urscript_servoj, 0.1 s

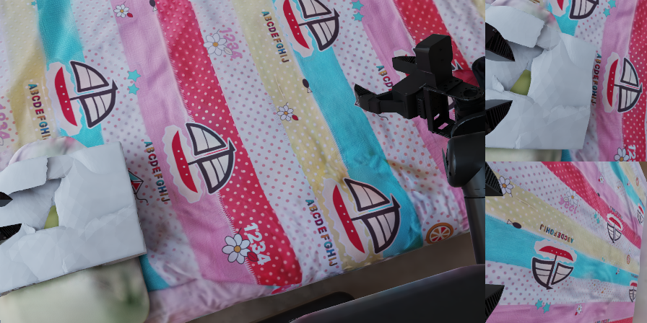R joints 7 -10 -16 -115 10 46 41, 479 -332 162, 77 23 -59, 29 -96 -1, 94. L joints -12 59 -11 -87 -3 7 -80, 427 391 192, 10 -46 -88, -99 -14 -4, 46. Camera 160 54 929, 29 -10 -95, -34 -94 0
servoj([0.1305, -0.1660, -0.2742, -1.9997, 0.1763, 0.8060, 0.7102]) # right
rq_move(0) # right
servoj([-0.2127, 1.0321, -0.1868, -1.5225, -0.0471, 0.1192, -1.3891]) # left
rq_move(131) # left

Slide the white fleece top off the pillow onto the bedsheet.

servoj([-0.4069, 0.9723, -0.3248, -1.3260, -0.1431, -0.0721, -1.4866]) # left
rq_move(132) # left
